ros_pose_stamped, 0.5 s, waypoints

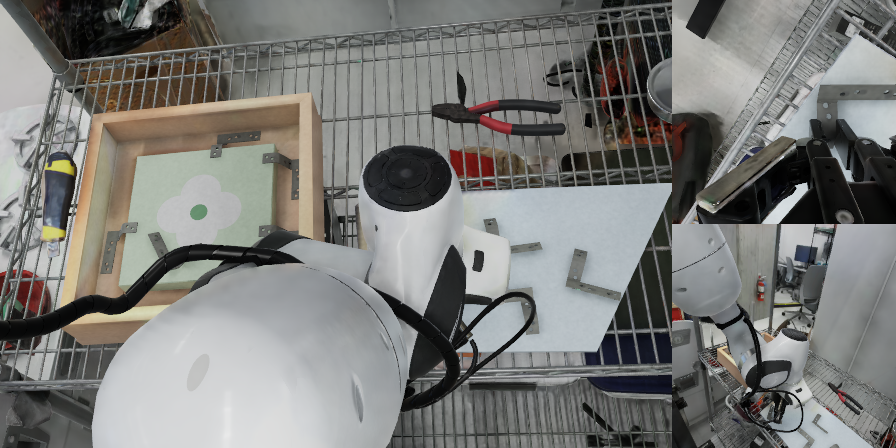R 581 -155 32, -2 3 -100, 79 61 1, 15. Camera 295 -207 866, 44 17 -88, 6 -98 -16
pose: {position: {x: 0.5809, y: -0.1547, z: 0.0316}, orientation: {x: -0.441, y: -0.898, z: -0.010, w: 0.015}}
gripper: {position: 0.0153}

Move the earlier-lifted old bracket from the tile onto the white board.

pose: {position: {x: 0.5952, y: -0.1615, z: 0.0230}, orientation: {x: -0.432, y: -0.902, z: -0.010, w: -0.004}}
gripper: {position: 0.0000}
